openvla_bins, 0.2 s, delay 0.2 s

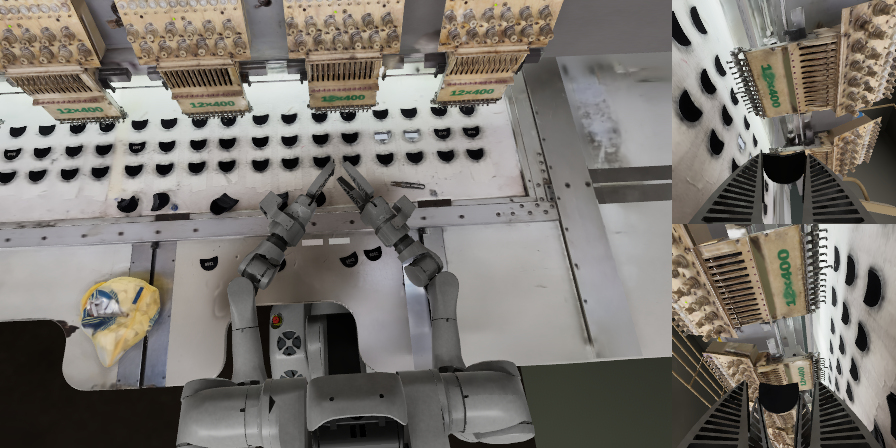R 24 -138 1196, -62 -75 21, -17 39 90, 70. L -20 -146 1189, 52 -77 36, 17 -32 -93, 46. Camera 1214, 0 -35 -94

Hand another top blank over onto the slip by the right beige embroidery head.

128 127 127 128 128 128 151 128 128 128 128 128 128 91
